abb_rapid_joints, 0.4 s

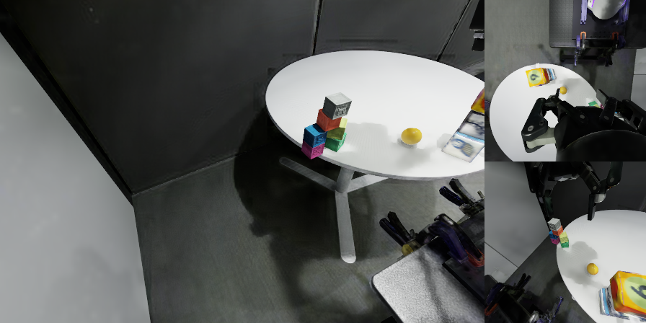R joints -7 -8 -11 -131 -9 111 -12, 407 -160 373, -23 -5 -97, 0 100 -5, 88. Camera 148 547 605, 65 -25 -72, -43 -90 -8
MoveAbsJ [-6.7,-8.4,-10.8,-131.0,-8.9,111.0,-11.8], vmax, fine, tool0;
g_MoveTo 88.2;

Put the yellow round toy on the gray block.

MoveAbsJ [-8.0,17.7,-11.9,-118.6,-6.2,119.1,-20.2], vmax, fine, tool0;
